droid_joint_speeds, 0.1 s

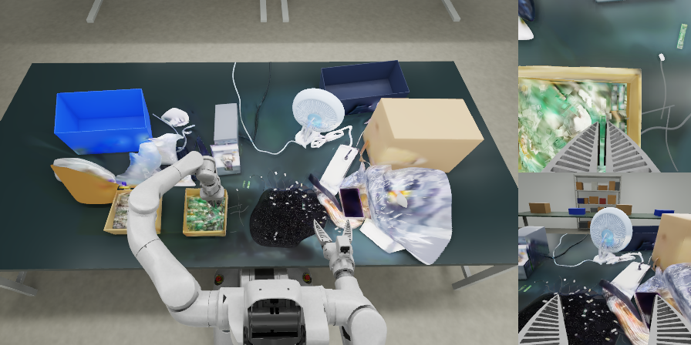R joints -143 3 9 -167 4 -24 6, 360 -261 233, 94 -1 -35, 0 -100 3, 119. L joints -23 42 116 -77 -154 49 50, 526 226 57, 3 0 -100, 1 -100 0, 7. Camera -126 37 1401, 52 -1 -85, -1 -100 1

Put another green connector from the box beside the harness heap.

[0.00, 0.00, 0.00, 0.00, 0.00, 0.00, 0.00, 0.01, -0.20, 0.09, -0.01, -0.14, -0.23, 0.08, 0.21, 0.97]
